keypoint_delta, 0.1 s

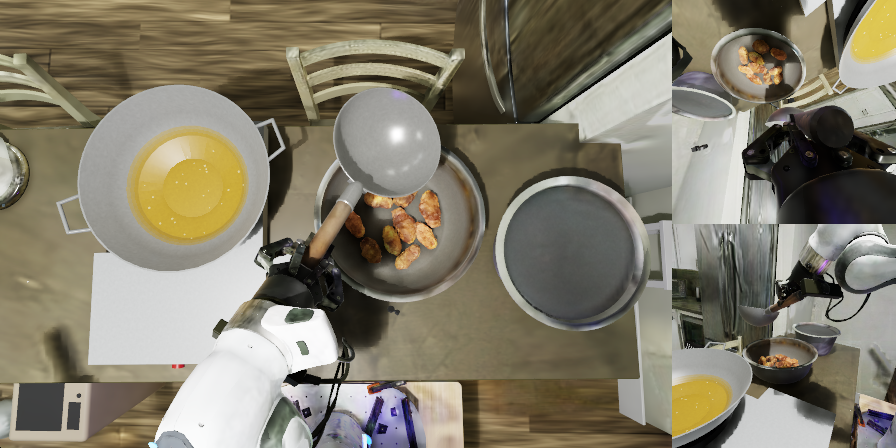R -31 623 27, 30 75 59, -84 -8 53, 31. Camera 1011, -1 99 10, 100 1 0

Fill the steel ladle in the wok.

R458517489488476534537485499
